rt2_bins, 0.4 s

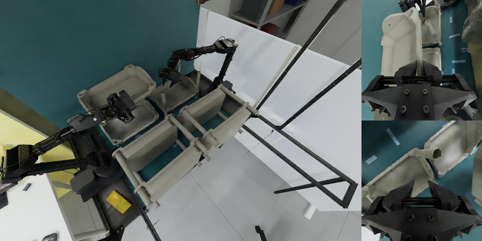R 156 -104 246, 13 32 -94, 48 80 35, 41. L 90 181 312, 46 -67 -58, -82 -7 -57, 15. Camera -451 275 867, 43 -36 -83, -63 -77 0

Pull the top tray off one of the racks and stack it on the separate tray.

0 151 156 144 124 130 168 111 128 146 86 132 130 126 255
